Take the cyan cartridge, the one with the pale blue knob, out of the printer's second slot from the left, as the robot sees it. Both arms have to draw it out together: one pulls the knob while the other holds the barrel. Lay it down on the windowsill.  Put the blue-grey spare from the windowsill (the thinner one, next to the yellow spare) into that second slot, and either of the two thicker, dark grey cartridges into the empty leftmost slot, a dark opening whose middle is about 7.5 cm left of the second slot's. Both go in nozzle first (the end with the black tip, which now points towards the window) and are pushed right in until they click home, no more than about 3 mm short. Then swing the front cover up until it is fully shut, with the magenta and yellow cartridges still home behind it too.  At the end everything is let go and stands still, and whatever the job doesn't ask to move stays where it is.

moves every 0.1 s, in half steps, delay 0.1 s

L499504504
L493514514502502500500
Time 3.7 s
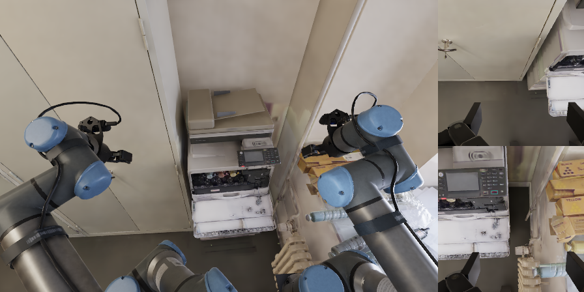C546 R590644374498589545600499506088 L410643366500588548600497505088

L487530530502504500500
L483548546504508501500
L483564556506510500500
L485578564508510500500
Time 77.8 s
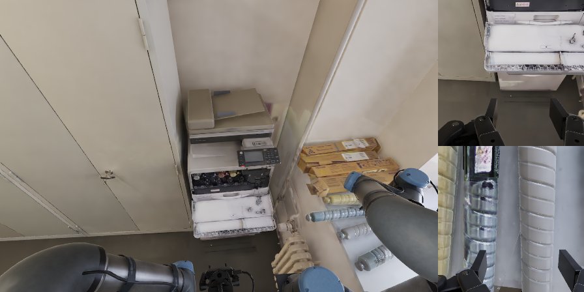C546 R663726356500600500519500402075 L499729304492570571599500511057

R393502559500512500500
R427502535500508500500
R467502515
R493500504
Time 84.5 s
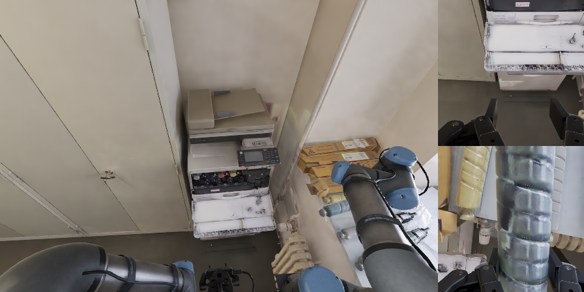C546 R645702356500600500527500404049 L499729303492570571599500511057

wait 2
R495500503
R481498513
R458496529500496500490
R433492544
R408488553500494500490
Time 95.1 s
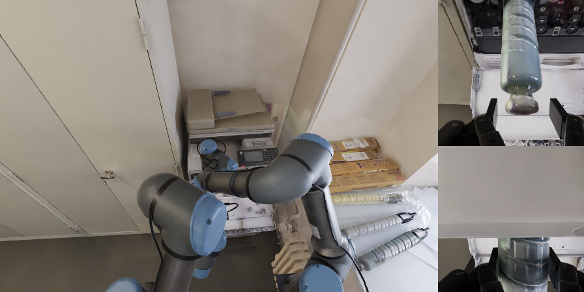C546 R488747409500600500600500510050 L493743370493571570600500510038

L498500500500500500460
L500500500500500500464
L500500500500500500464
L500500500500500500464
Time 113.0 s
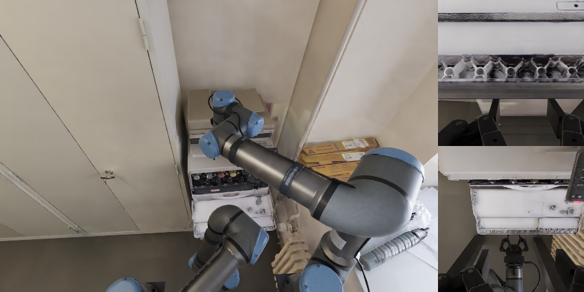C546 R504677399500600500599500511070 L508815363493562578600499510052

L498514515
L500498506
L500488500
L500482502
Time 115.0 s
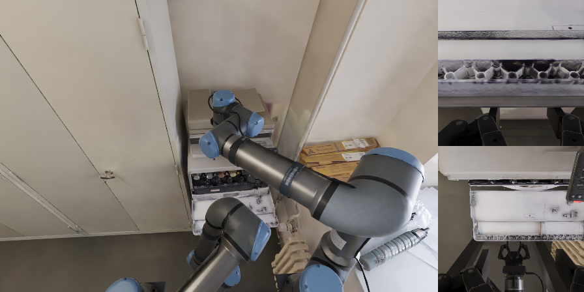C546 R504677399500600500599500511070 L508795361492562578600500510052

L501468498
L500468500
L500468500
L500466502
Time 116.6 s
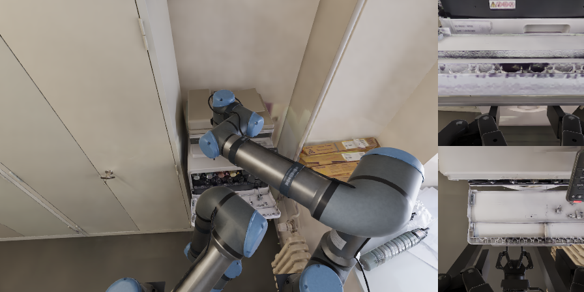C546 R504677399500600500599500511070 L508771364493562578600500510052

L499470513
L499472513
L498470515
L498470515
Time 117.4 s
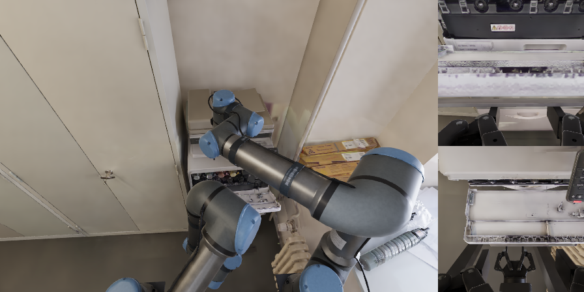C546 R504677399500600500599500511070 L507761370493562578600500510052

L499474519
L497474519
L497476521
L498474523
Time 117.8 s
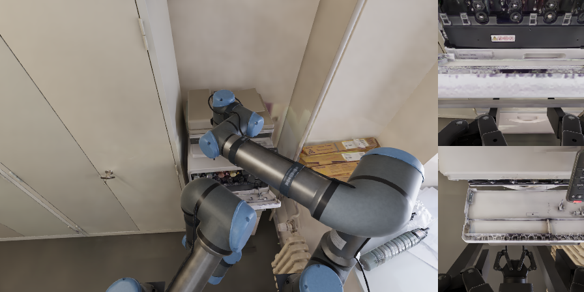C546 R504677399500600500599500511070 L507757373492562578600500510052

L499476521
L498476523
L498478523
L496478526
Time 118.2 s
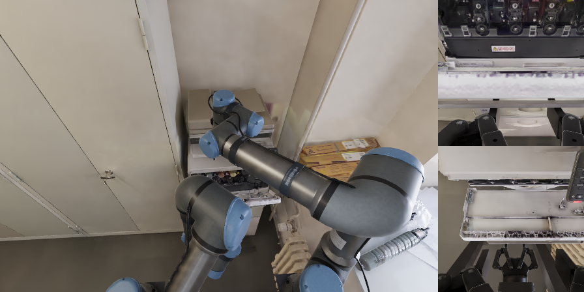C546 R504677399500600500599500511070 L506753377492562578600500510052

L498478523
L498478525
L499480527
L497480528
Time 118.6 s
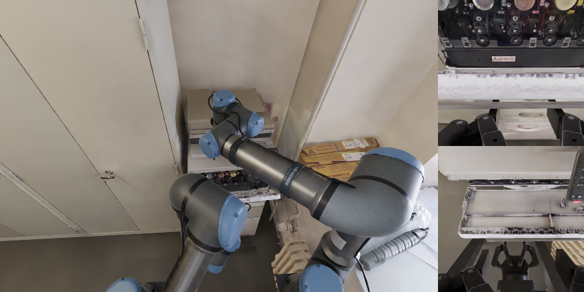C546 R504677399500600500599500511070 L506749382492562578600500510052

L496482526
L498480525
L499480527
L497480528
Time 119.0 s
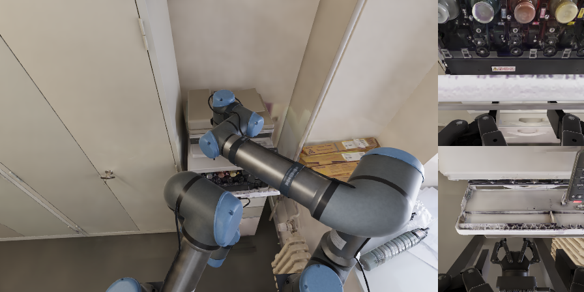C546 R504677399500600500599500511070 L506746386492562578600500510052

L497482528
L497482528
L497482528
L497482528
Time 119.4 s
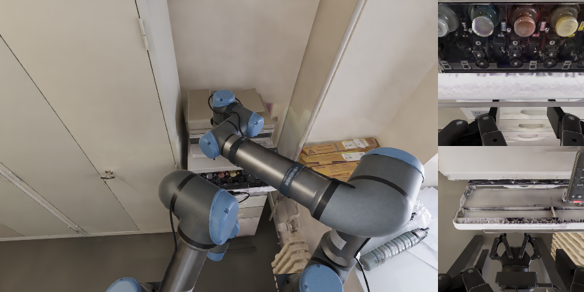C546 R504677399500600500599500511070 L505743391492562578600500510052

L497484528
L499484527
L497484530
L497484530
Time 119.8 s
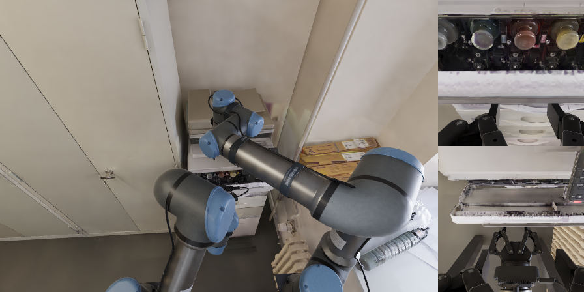C546 R504677399500600500599500511070 L505740397492562578600500510052

L497486530
L497488528
L497488530
L495488530
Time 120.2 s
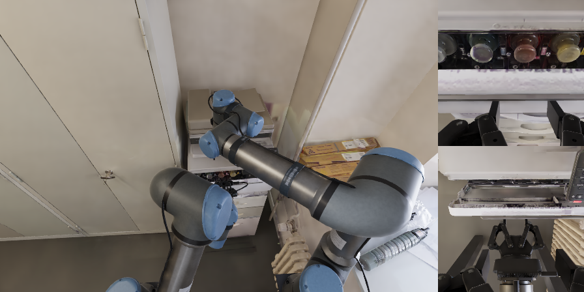C546 R504677399500600500599500511070 L504738401492562578600500510052

L497488530
L499492519
L498494517
L498494517
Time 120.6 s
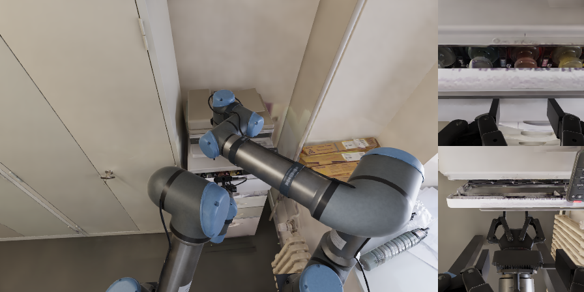C546 R504677399500600500599500511070 L504737405492562578600500510052

L497494521
L497494521
L499494519
L498494517
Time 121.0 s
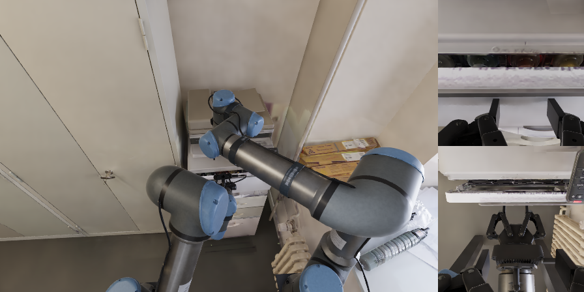C546 R504677399500600500599500511070 L503736409493562578600499510052

L498496515
L498498509
L498498509
L500498508
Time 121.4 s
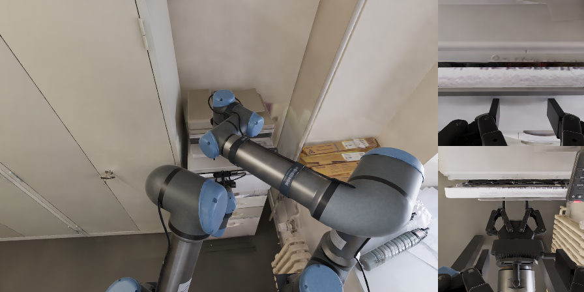C546 R504677399500600500599500511070 L503735411493562578600499510052

L499498511
L498500509
L498500509
L500500506
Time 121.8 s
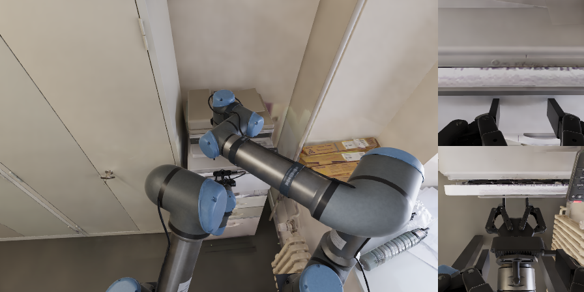C546 R504677399500600500599500511070 L503735412493562578599499510052

L500500506
L500502506
L500502506
L499502504
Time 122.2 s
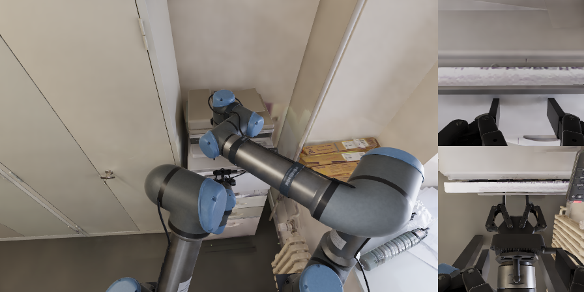C546 R504677399500600500599500511070 L503735413493562578599499510052

L499500504
L499500504
L500500506
L500500506
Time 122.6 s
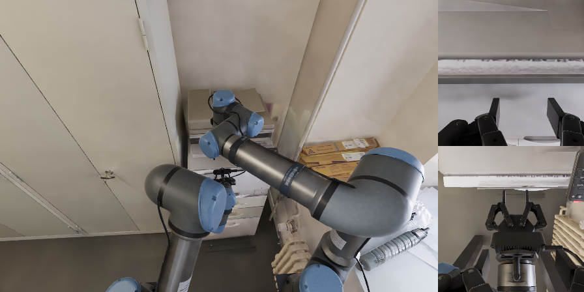C546 R504677399500600500599500511070 L503735414493562578599499510052

L500500506
L499502504
L499502504
L499502504
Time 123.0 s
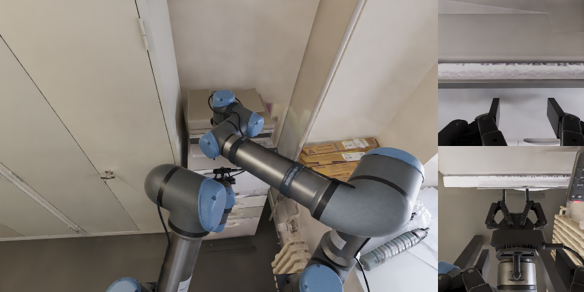C546 R504677399500600500599500511070 L503734415493562578599499510052

L499502502
hold
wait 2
L506496459
L515486382
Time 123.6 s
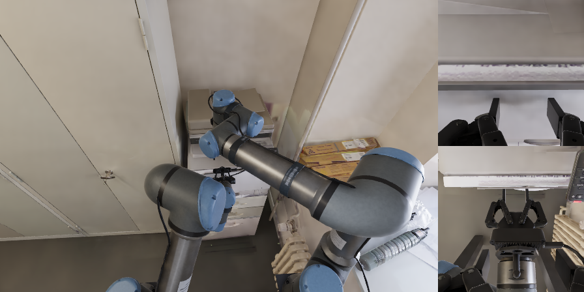C546 R504677399500600500599500511070 L503735414492562578599500510052

L517476351
L509482405
L501492473
hold
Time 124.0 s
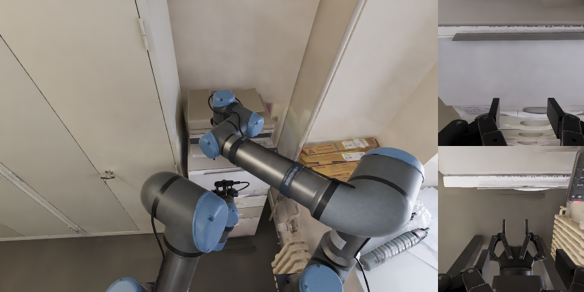C546 R504677399500600500599500511070 L505732396492562578600500510052

hold
hold
hold
hold
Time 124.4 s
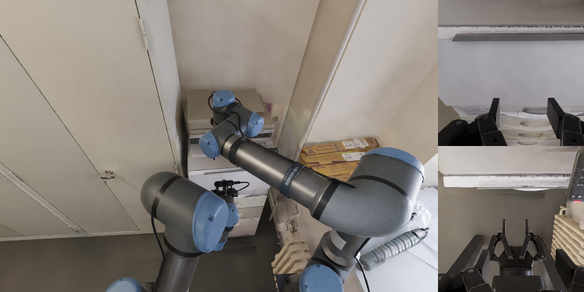C546 R504677399500600500599500511070 L505732396492562578600500510052

hold
hold
hold
hold
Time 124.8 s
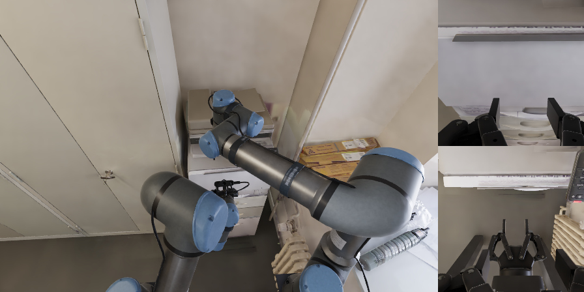C546 R504677399500600500599500511070 L505732396492562578600500510052

hold
hold
hold
hold
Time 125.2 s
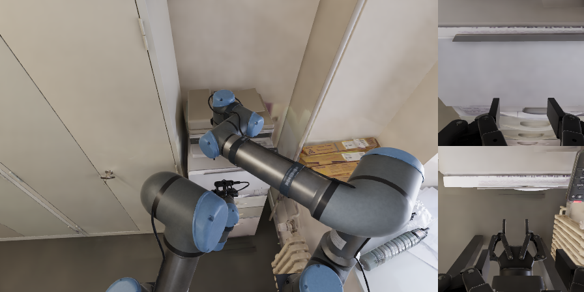C546 R504677399500600500599500511070 L505732396492562578600500510052

done
